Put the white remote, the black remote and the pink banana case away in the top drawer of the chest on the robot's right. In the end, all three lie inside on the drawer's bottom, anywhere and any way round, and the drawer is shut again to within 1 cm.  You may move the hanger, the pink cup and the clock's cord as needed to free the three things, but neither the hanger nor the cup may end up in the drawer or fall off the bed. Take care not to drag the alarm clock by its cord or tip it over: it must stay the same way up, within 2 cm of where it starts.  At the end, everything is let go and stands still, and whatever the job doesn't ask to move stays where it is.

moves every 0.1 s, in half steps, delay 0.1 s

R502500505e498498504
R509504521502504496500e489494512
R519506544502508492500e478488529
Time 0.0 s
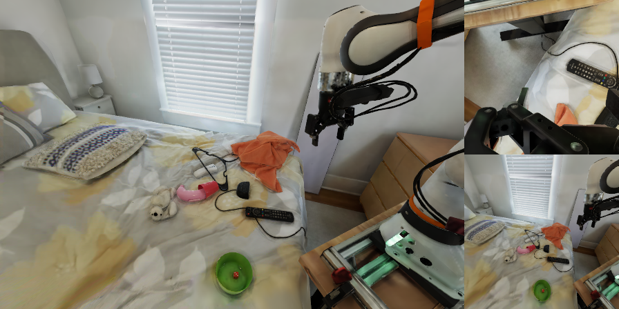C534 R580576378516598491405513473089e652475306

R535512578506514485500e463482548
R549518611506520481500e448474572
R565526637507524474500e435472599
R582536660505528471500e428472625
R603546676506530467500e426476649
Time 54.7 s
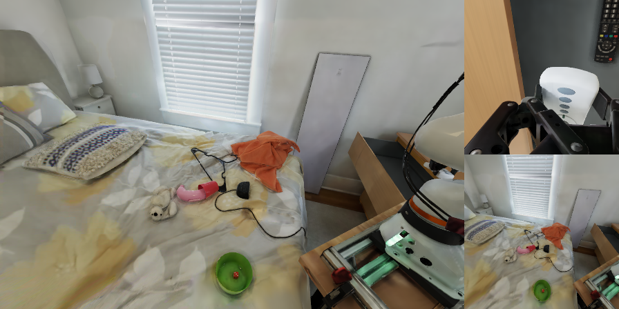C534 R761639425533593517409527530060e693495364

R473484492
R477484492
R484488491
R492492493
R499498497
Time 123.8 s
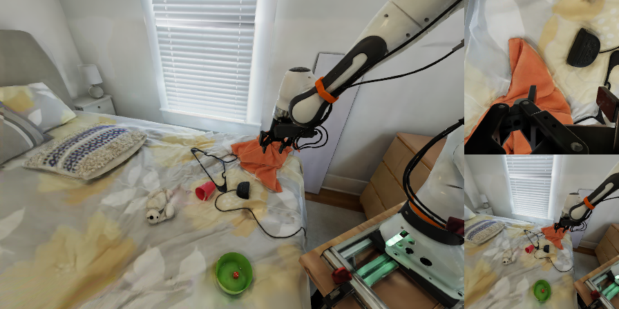C534 R545612418491599512401493485072e621475352

R432524458495502504500
R429524459497502505500
R419524456496502507500
R432524461495502504500
R431526460495502504494
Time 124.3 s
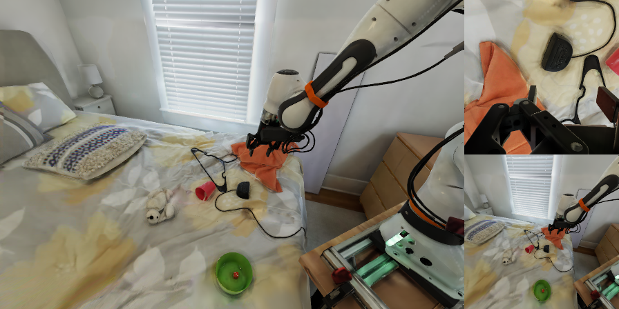C534 R530612412486598512402489483072e615478352

R428524461495502504494
R419524456497502505495
R434524462495502504500
R431526460495502504500
R428526461495502504500
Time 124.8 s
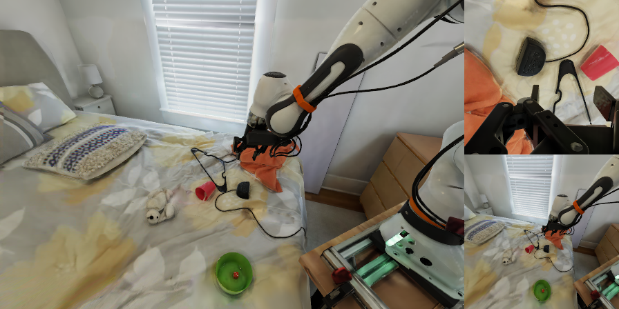C534 R516613407482598512403485480066e608480353

R420526459497502505500
R434526462
R432530461496502503494
R428530461498502504494
R419530461498500504500
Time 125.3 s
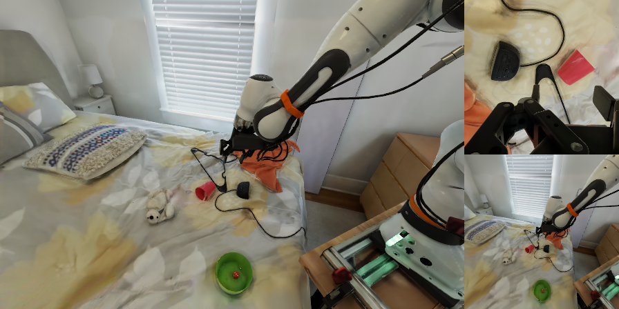C534 R502614401478597512404481478063e602484353

R435530465
R432534466498500504500
R429538466
R421542464498500504500
R435540469
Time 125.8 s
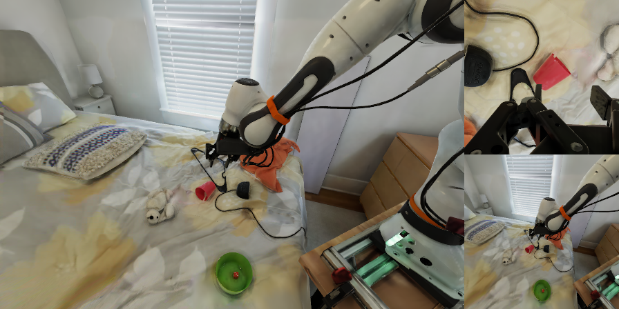C534 R488615396474596511406477476060e595489353

R433548468499500502500
R430554469501500503500
R423558465501500503500
R437554470
R437562470502500501500
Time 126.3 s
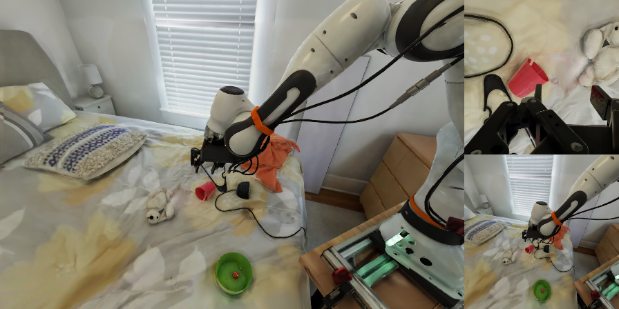C534 R474619391471595511407474474060e587497354

R435568474502500501500
R430576474502500501500e441578500
R443568479
R443576479502500501500
R442580478
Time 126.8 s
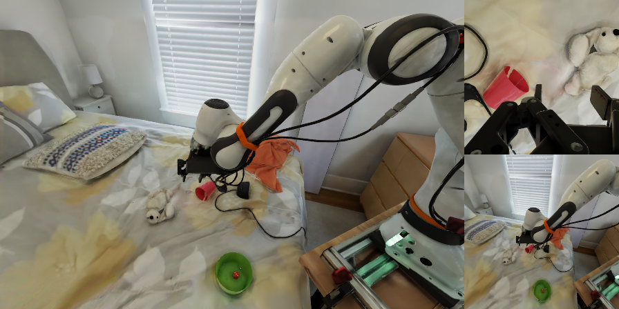C534 R461628387468594511408472472060e578508354

R438586476501500503500
R447578476
R452574476
R459566480502500501500
R463560480
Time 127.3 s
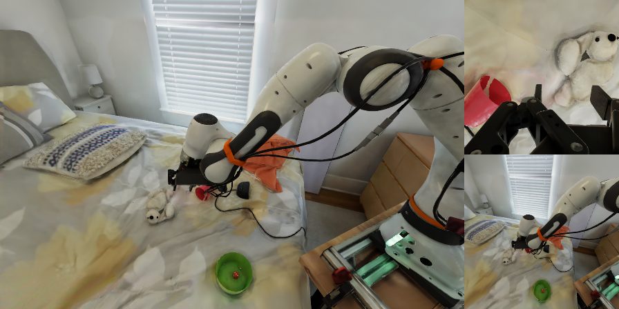C534 R452637384466593511409470471060e572518354

R469556481
R476550482
R483546484
R488542484
R492540485
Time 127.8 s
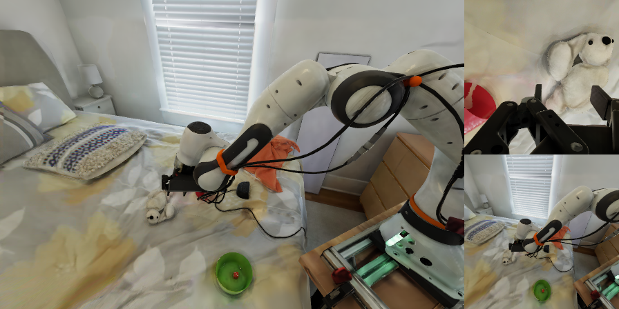C534 R446642383464593511410468470060e568527354

R495540484501500494500
R496540482
R501538482501500494500
R505534482501500494500
R510532482501502494500
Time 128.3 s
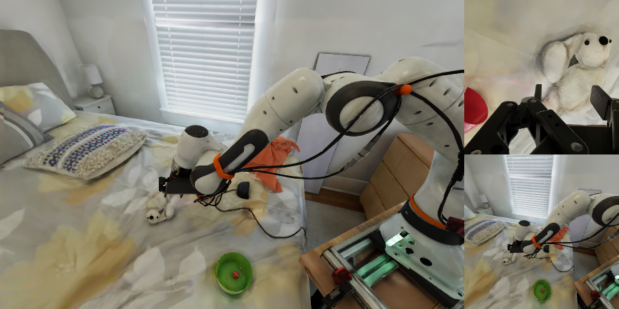C534 R443645383463592511411467470060e567531354

R513528484501502494500
R513526484501502494500
R513526484501502494500
R513522489501502494500
R511516492501500494500
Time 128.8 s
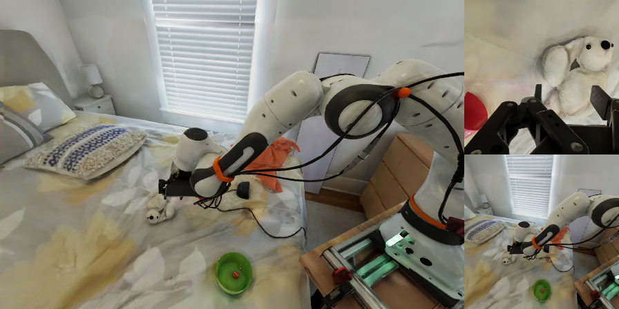C534 R443647381463592511410468470060e566532353

R508508498
R504500502
R501496503498500499495
R499496502
hold
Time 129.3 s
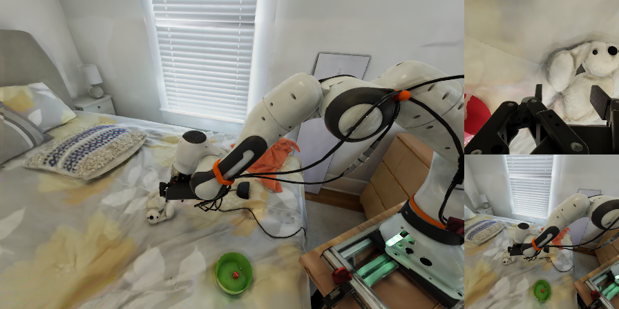C534 R444648381466593512409470469057e566533352

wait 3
R500506500
R497512501
R494516499
R489520499499500502500
R488522498
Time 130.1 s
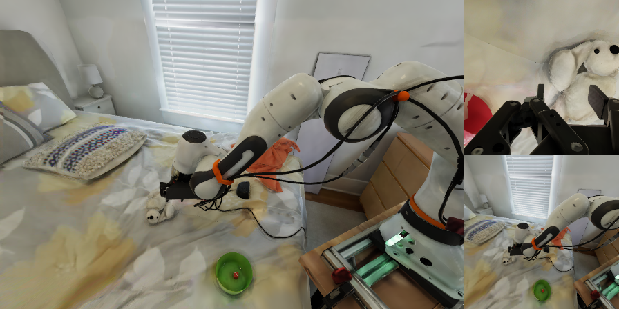C534 R444649381466593512409471470055e566533352

R487524500
R485524499
R484522500
R484522500501498503494
R484522500501498503494
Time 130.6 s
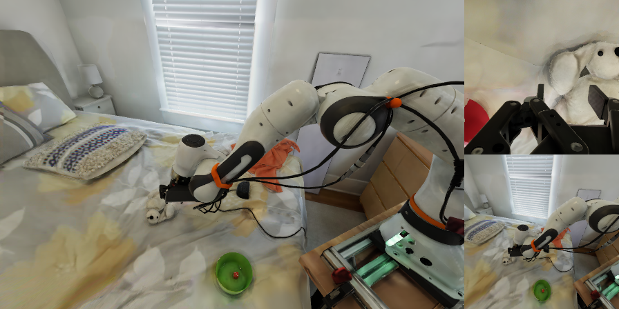C534 R443653382466593512409471470055e565537352

R486522501501498503495
R484522500
R484522500
R484522500
R486524501
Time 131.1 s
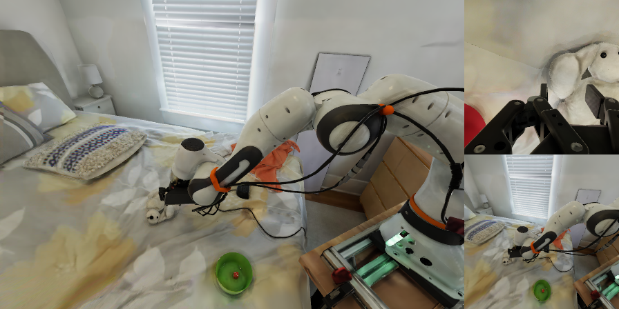C534 R442656382465593512409470470049e564541352

R487520500
R487520500
R487520500
R486520501
R487520500
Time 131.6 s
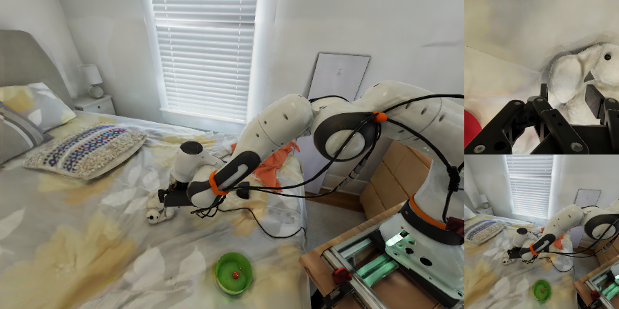C534 R440659382465593513409470470049e564546352

R487522500
R487522500
R487520500
R487522500
R487522500
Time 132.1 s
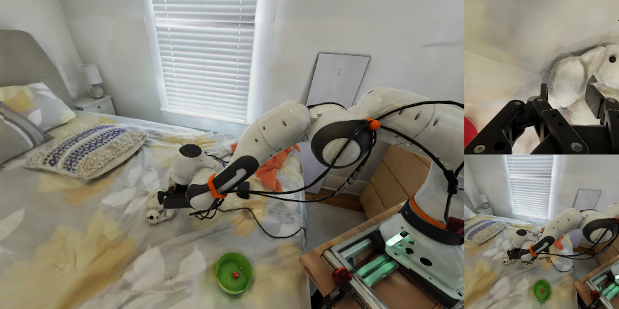C534 R439662383465593513409470470049e564550352

R487520500
R487520500
R487522500
R487520500
R485522499
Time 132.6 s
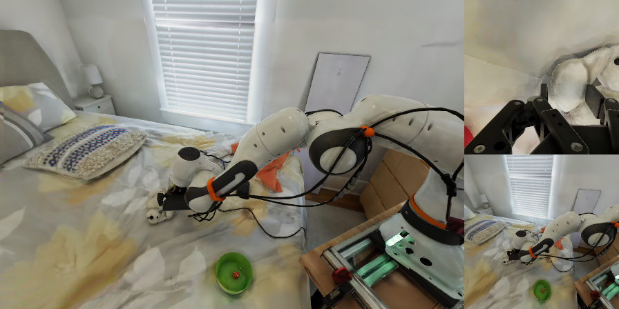C534 R438665383466593513409471470049e564555352

R485522499
R487522500
R490518497
R493516496
R496512495
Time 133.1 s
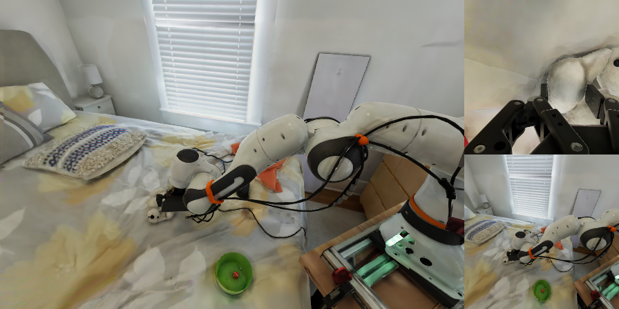C534 R437667384465593513409470470049e564560352

R496510495
R498510495
R498510495
R498510495
R500508496
